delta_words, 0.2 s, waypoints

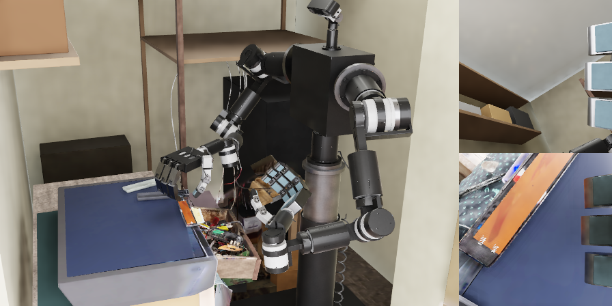R -155 801 1746, -1 100 -1, 97 1 24, 47, tips -112 -62 133, -113 -117 135, -88 -135 134, -64 -153 127. L 99 687 1579, -76 -56 34, 62 -44 65, 57, tips -113 60 135, -119 126 136, -94 144 135, -70 163 128. Camera 976, 0 34 94, 100 0 0

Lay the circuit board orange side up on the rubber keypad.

R left 2 up 34 away 40 tipaway 0 close 1i500500500m501501500r501501500 L left 1 away 2 ccw 1 close 1t500500500m500500500
